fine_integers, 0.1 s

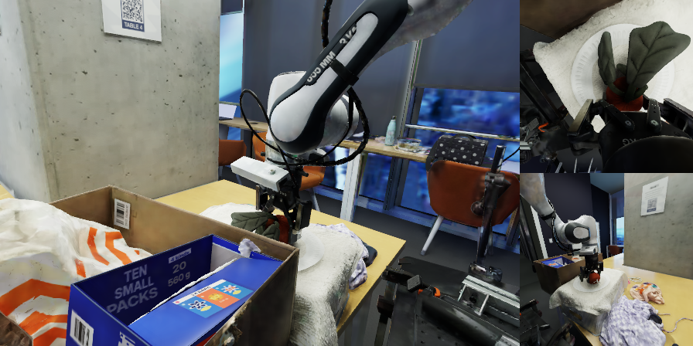R 592 -47 178, 0 0 -100, 96 -29 0, 73. Camera 329 515 506, 48 -83 -29, -86 -51 5
59241,-4718,17815,25226,18656,13,7285

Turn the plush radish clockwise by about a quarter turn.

59105,-4719,18612,25267,18676,-44,8860
